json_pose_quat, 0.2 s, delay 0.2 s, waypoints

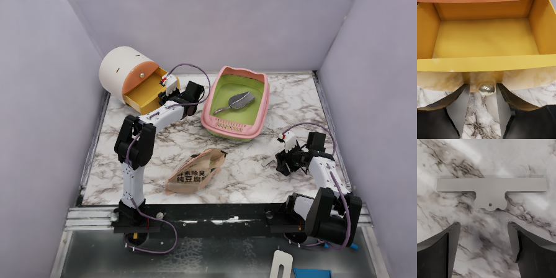R 211 -302 35, 47 39 -79, 61 -80 -4, 68. L 479 213 148, 64 73 -23, 75 -66 -2, 40. Camera -175 10 951, 49 1 -87, -1 -100 -2
{"right": {"position": [0.211, -0.302, 0.035], "rotation": [0.120, -0.899, -0.297, -0.300], "gripper": 0.068}, "left": {"position": [0.479, 0.213, 0.148], "rotation": [0.262, -0.716, -0.319, -0.562], "gripper": 0.040}}

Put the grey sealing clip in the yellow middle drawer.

{"right": {"position": [0.236, -0.294, 0.019], "rotation": [0.112, -0.894, -0.295, -0.318], "gripper": 0.064}, "left": {"position": [0.460, 0.184, 0.151], "rotation": [0.247, -0.735, -0.309, -0.550]}}
